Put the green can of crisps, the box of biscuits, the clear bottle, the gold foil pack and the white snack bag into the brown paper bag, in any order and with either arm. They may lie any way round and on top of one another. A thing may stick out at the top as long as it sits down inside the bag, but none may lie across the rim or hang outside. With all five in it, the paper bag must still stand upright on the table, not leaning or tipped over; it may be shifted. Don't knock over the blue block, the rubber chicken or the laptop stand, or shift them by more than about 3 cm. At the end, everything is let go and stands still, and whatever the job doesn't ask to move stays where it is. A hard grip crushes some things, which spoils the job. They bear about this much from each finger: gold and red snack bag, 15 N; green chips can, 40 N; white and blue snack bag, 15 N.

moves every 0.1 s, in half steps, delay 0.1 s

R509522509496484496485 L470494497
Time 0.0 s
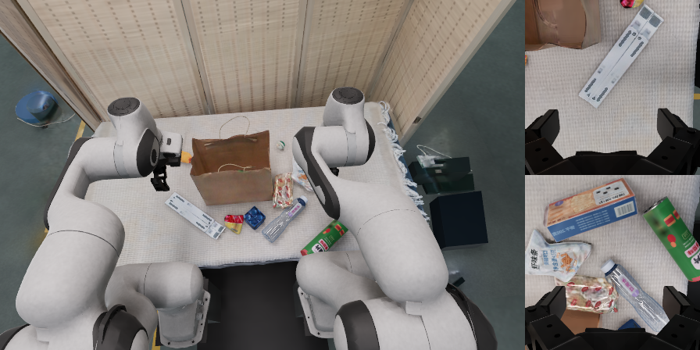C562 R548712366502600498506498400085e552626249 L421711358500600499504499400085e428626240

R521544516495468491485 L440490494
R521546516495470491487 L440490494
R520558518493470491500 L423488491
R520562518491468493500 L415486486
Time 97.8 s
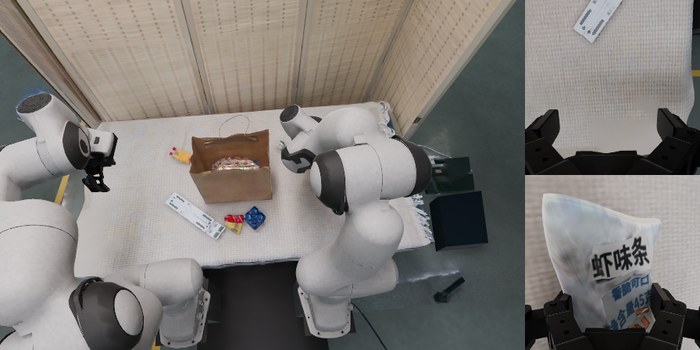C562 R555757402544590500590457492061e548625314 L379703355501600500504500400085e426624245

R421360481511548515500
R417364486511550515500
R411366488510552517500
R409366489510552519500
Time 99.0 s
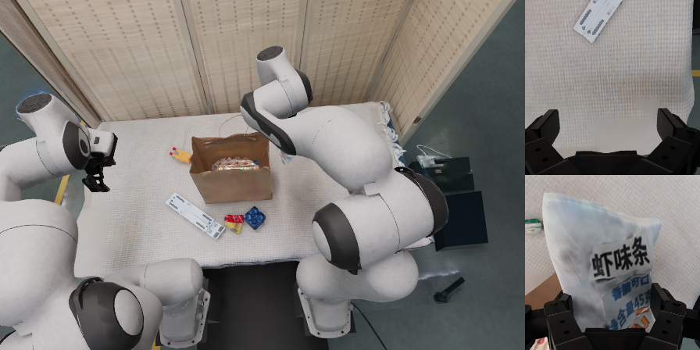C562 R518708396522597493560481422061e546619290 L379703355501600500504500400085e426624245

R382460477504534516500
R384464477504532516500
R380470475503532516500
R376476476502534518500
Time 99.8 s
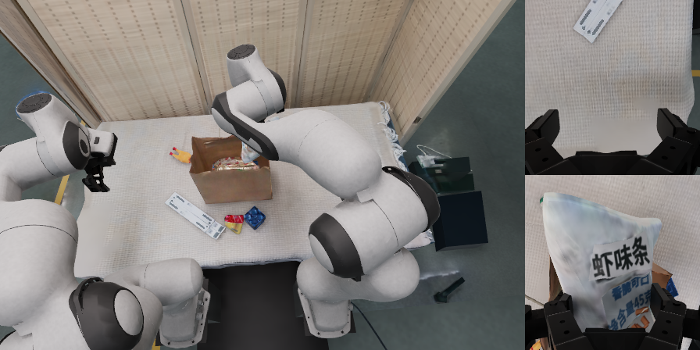C562 R492704391511599497529494404061e543619290 L379703355501600500504500400085e426624245

R398494493501520516500
R408494493501516516500
R414492494499516516500
R418492494499514514500
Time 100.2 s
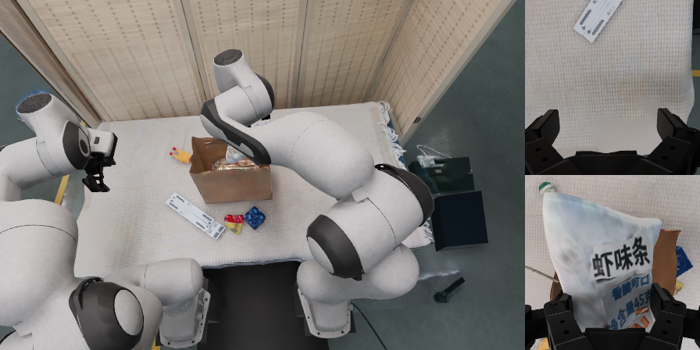C562 R483705390507600499518498402061e542619290 L379703355501600500504500400085e426624245

R420490493499512514500
R424490493499510514500
R430490494499508514500
R434490494499506514500
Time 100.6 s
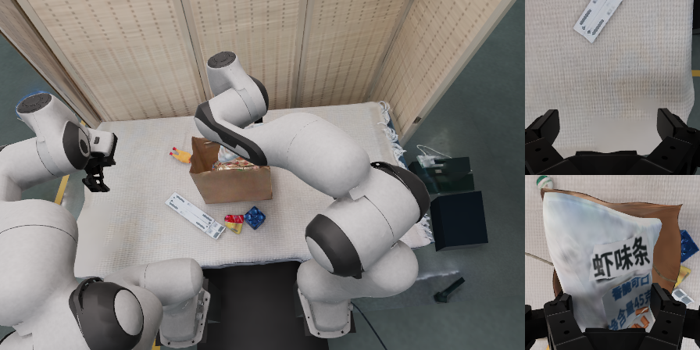C562 R478705389506600500511500401061e542619291 L379703355501600500504500400085e426624245

R436490494497506512500
R436490492497506512500
R438490492497504512500
R442488495497502512500
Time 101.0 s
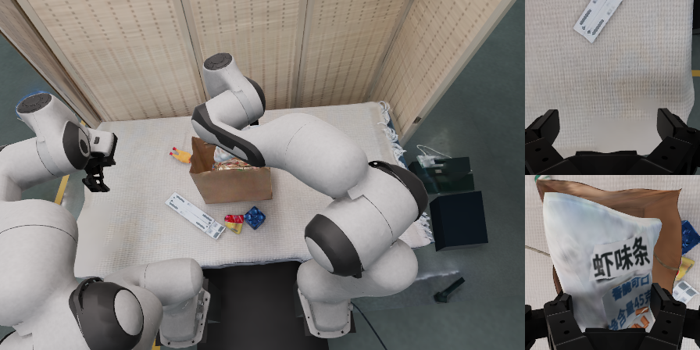C562 R476706389505600501507501400061e541619292 L379703355501600500504500400085e426624245

R448488495497500512500
R452488496495500512500
R454488496495498510500
R456488494495498510500
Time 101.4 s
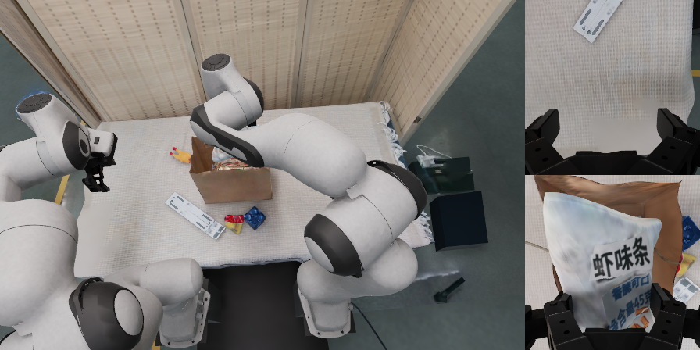C562 R475706389504600502506501400061e541619292 L379703355501600500504500400085e426624245

R456488494495498510500
R462490494495498508500
R474492498497498506500
R488496499
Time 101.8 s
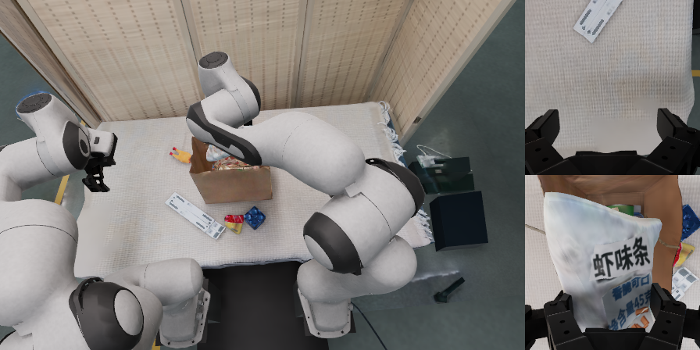C562 R470704388501600501507500400061e541620293 L379703355501600500504500400085e426624245

hold
R504500498
R506500497
R506500497
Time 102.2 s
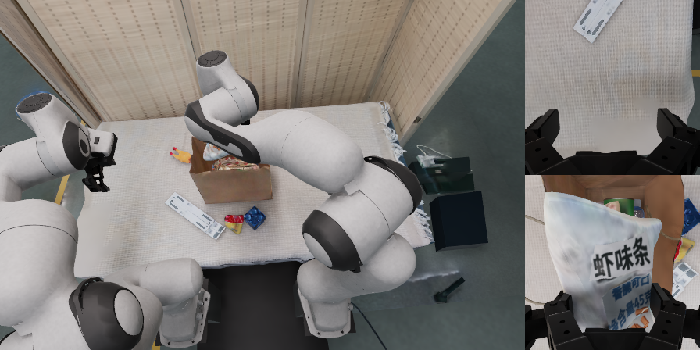C562 R469704388500600500507500400061e540620294 L379703355501600500504500400085e426624245

R506500497
R506500497
R506498497
R506498499
R506498499
R504498498
R508528499
R512558499
R512562501
R508580505
R503590508
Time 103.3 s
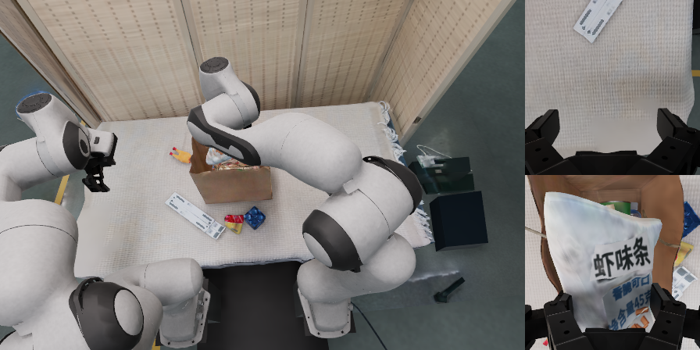C562 R470710387501600499507498400061e540620294 L379703355501600500504500400085e426624245

R499600510
R499582510
R497578510
R497570512
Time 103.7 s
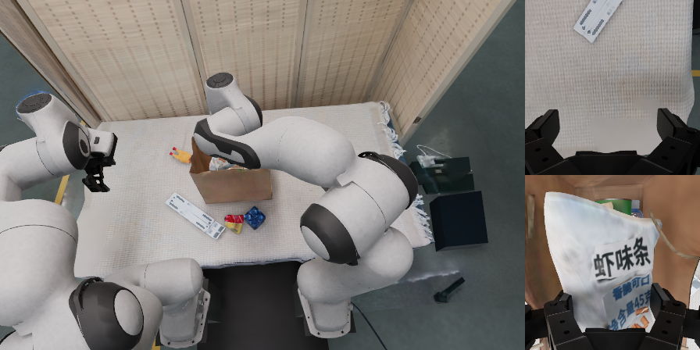C562 R471723387499600497506497400061e539621298 L379703354501600500504500400085e426624245

R497566512
R499560512506500499500
R499546512506498497500
R499540512506498497500
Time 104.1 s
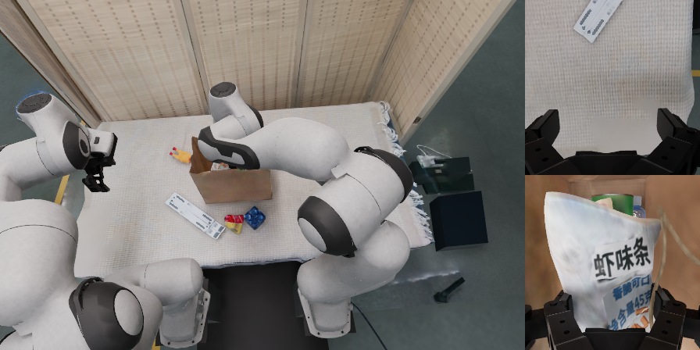C562 R471730387498600497506497400061e539621301 L379703354501600500504500400085e426624245

R497534512506500497500
R497534512508500497500
R497534512508500497500
R497534512508500497500
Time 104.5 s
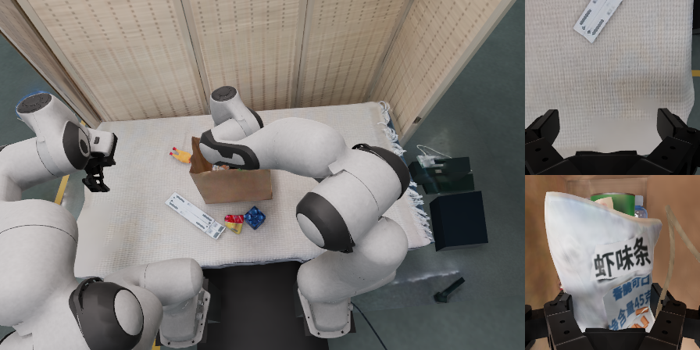C562 R471734387499600497507497400061e538622303 L379703354501600500504500400085e426624245

R497532512506500497500
R497532512506500497500
R495526512506500497500
R495522512506500497500
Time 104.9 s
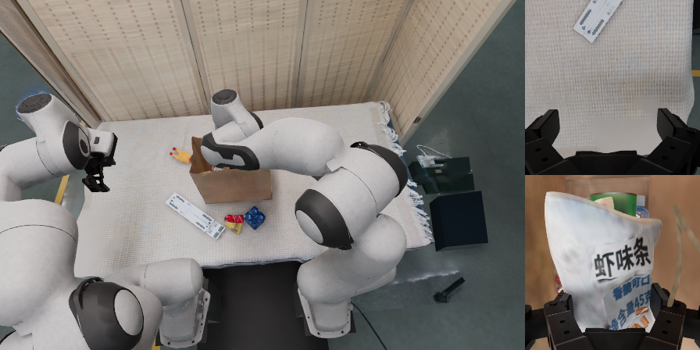C562 R471737387499600496507496400061e538622304 L379703354501600500504500400085e426624245

R495516510508500499500
R495512512508500499500
R497512510508500497500
R497512510506500497500
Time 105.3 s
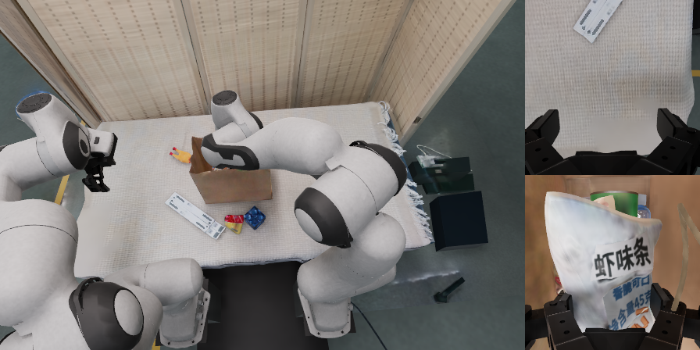C562 R471738387499600497507497400061e538622305 L379703354501600500504500400085e426624245

R495512506
R494510503
R496506502
hold
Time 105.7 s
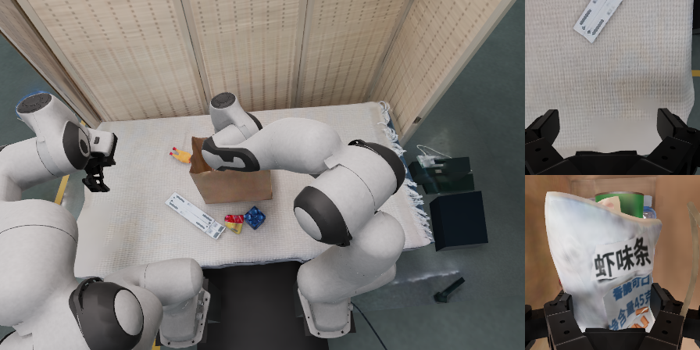C562 R470740388500600499507499400061e537623306 L379703354501600500504500400085e426624245

hold
R500496500
R500496500
R500496500
R500496500
R500496500
R500496500
R500496500
R500496500
R500496500500500500515
R500496500500500500515
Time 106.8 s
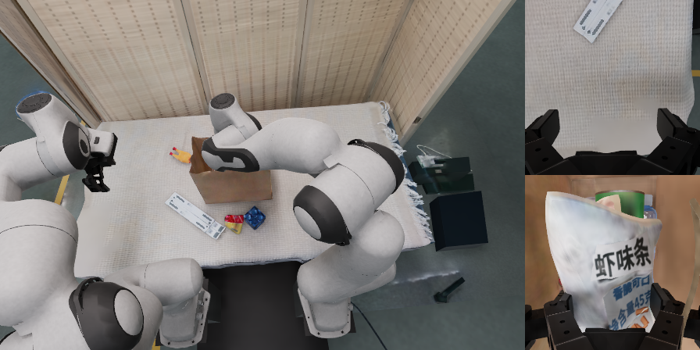C562 R470740388500600499507499400062e537623306 L379703354501600500504500400085e426624245

R500496500500500500513
hold
hold
hold
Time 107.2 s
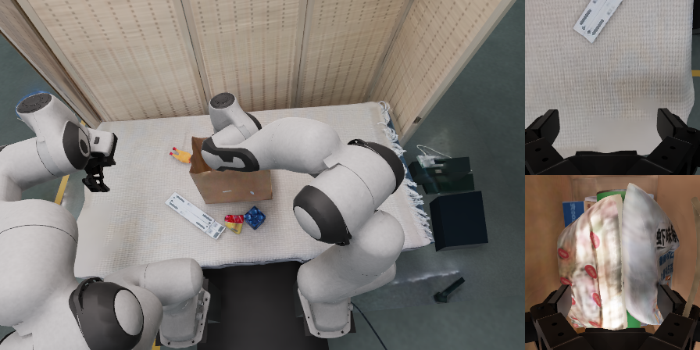C562 R470739389500600500507500400076e537623306 L379703354501600500504500400085e426624245

hold
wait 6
R502468496
R502436498
R500392498
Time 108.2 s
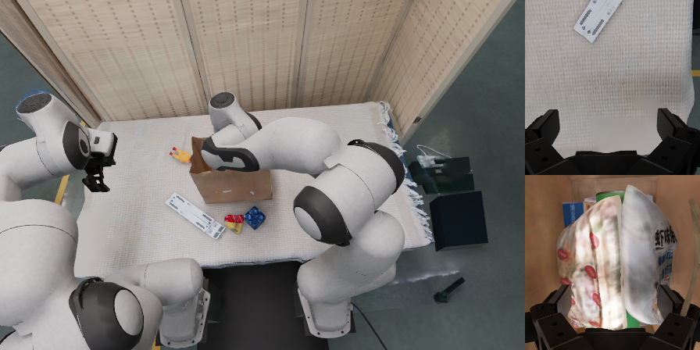C562 R470738388501600499507499400076e537622305 L379703354501600500504500400085e426624245

R498360500
R494344497
R494340495499498506500
R494392495497496506500
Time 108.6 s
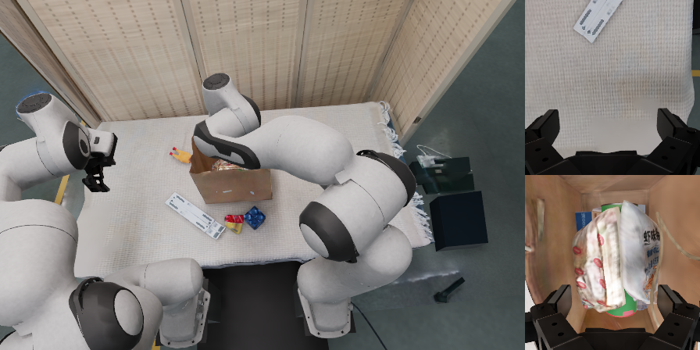C562 R471715388503600501505501400076e540620296 L379703354501600500504500400085e426624245

R494446497495496508500
R496492500493496507500
R496514502493496505500
R496518504493496505500
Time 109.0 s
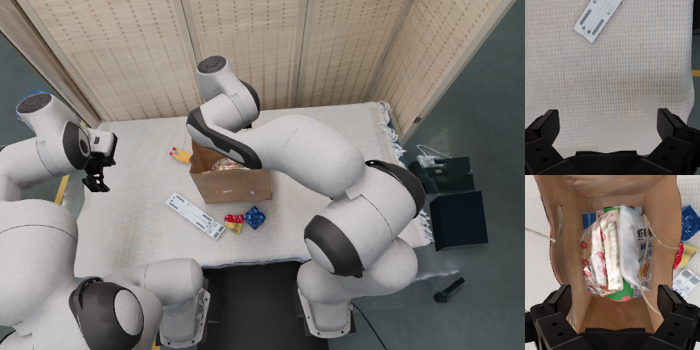C562 R471706388502600503505503400076e541619292 L379703354501600500504500400085e426624245

R496516504493496505500
R495514506493498505500
R497510508
R497506508
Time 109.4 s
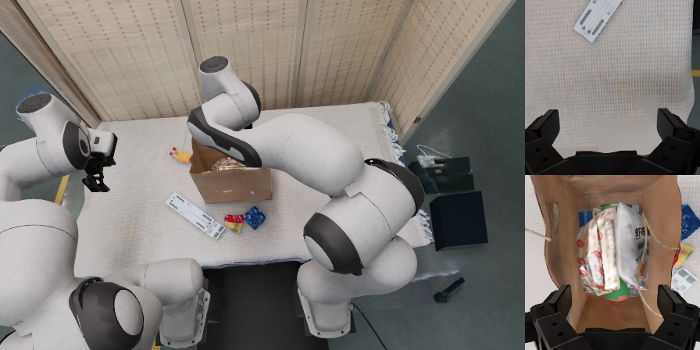C562 R471708387501600500507500400076e541620293 L379703354501600500504500400085e426624245

R495500506
R493496505
R492494503
R494494503
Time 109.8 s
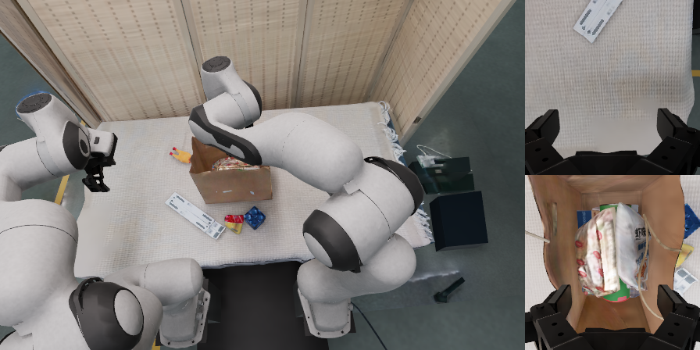C562 R471708388500600499507499400076e540620294 L379703354501600500504500400085e426624245

R496496502
hold
hold
hold
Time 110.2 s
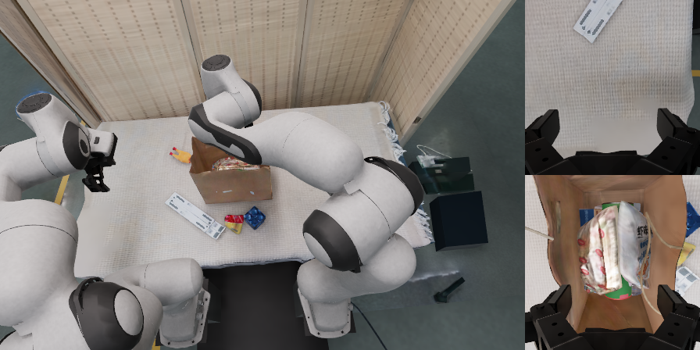C562 R471708388500600499507499400076e540620294 L379703354501600500504500400085e426624245

hold
hold
hold
hold
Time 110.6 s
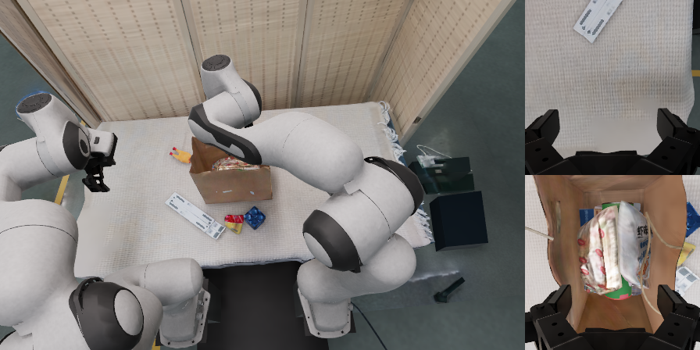C562 R470708388500600499507499400076e540620294 L379703354501600500504500400085e426624245

hold
hold
hold
hold
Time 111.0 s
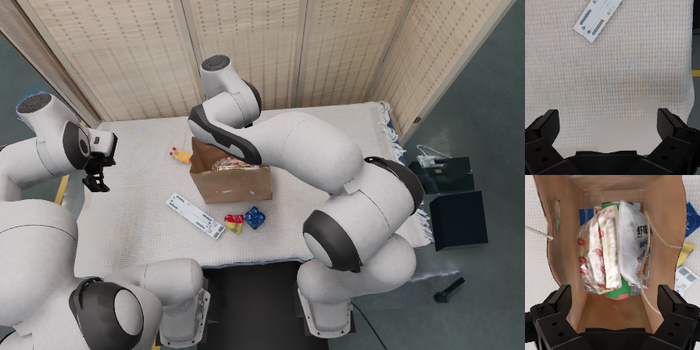C562 R470708388500600499507499400076e540620294 L379703354501600500504500400085e426624245

hold
hold
hold
hold
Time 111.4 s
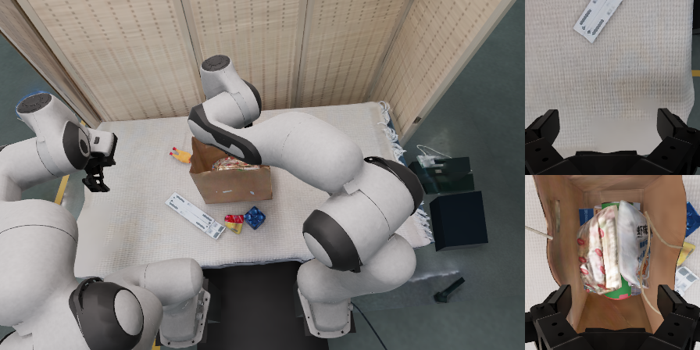C562 R470708388500600499507499400076e540620294 L379703354501600500504500400085e426624245

done
